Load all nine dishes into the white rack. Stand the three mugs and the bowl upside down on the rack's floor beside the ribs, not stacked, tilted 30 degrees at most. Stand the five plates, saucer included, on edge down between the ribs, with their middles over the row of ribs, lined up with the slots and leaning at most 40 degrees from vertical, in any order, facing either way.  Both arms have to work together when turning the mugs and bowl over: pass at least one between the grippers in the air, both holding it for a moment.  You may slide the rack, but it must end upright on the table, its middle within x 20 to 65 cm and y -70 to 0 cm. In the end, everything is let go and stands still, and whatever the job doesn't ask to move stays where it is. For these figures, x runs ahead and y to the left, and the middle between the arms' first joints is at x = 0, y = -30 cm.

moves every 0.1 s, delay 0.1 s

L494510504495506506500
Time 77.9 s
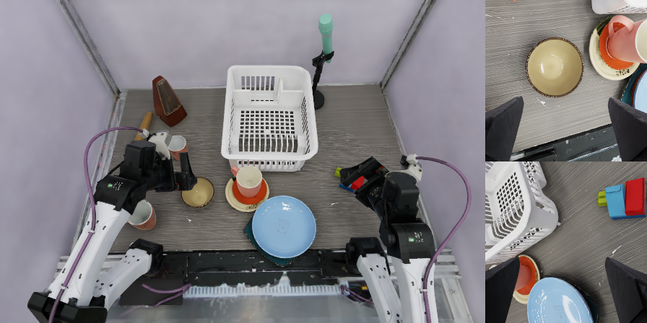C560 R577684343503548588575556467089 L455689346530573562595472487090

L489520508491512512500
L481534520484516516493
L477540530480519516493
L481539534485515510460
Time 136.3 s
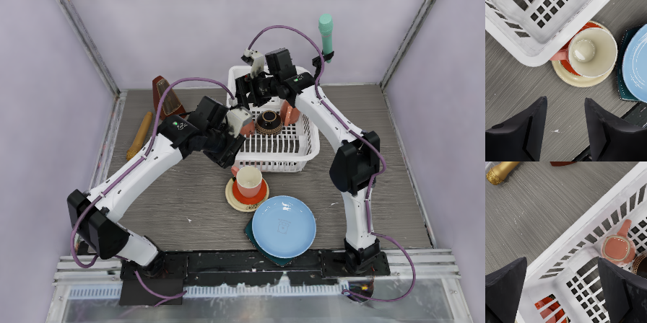C560 R494677407421550537559540570075 L492682358543583536566498425042

R488391453483495537509 L553537474501534508500
R489387451485493536506 L542540481501525505500
R492388448487490534508 L521537487499515504500
R494390446489488532505 L504538489496508505500
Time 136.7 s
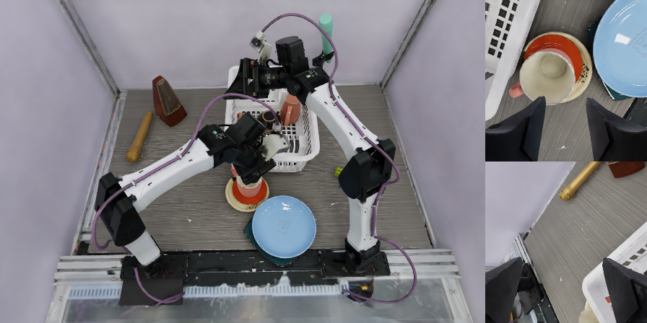C560 R490654396409531527541569559085 L509692351546586522537504407044

R496400449493488528500 L497530490495504505500
R497409453496488524500 L498522491496503504500
R500425462501490519500 L500515492496503502500
R500437467504492514500 L500513492496503502500
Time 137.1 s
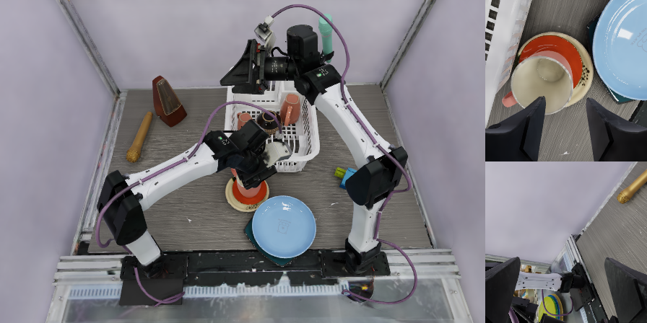C560 R489632385402511517518585550088 L509697350545587521534504406044

R502453474505494510500 L498513491496503503500
R503461479506496508500 L498513491496502503500
R504467483507497507500 L498512492496502503500
R504469485508498506500 L498509494496501502500
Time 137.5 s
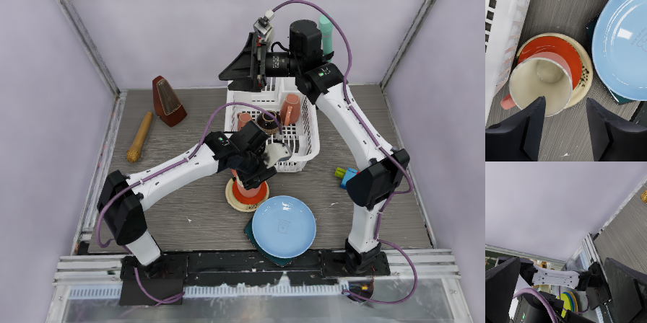C560 R488628382401508513513586549088 L509699350545587519534504406044

R504470486508499506500 L499505496498501502500
R504471486508499505500 L498502497
R504473487508499505500 L498501497
R502480490506499504500 L498500498
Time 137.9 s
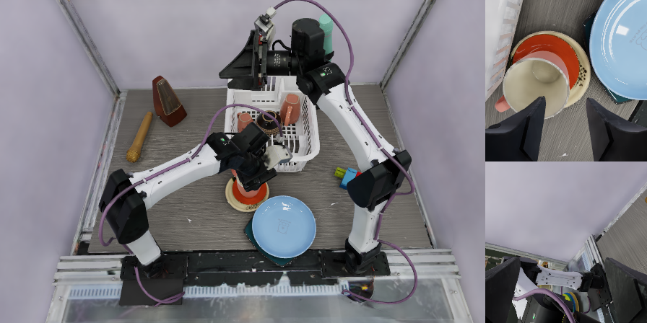C560 R488624380401505512510585551088 L509700349544588517533502406045

R501490495503499502500 L498500498
R499500501 L498500499
R498506505
R498508505
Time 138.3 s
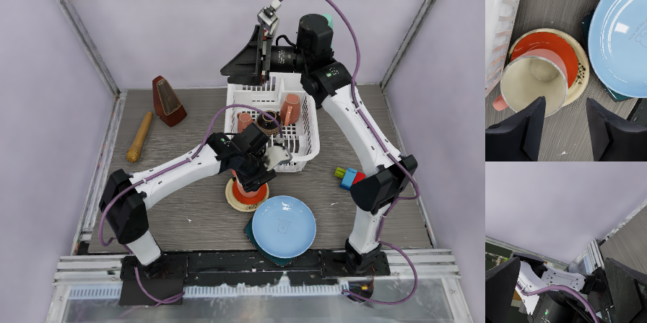C560 R489618377401500511506582557088 L508701348543589516532502405045

R498509505497501498500
R498511506497501498500
R498510506497501498500
R498510506497501498500
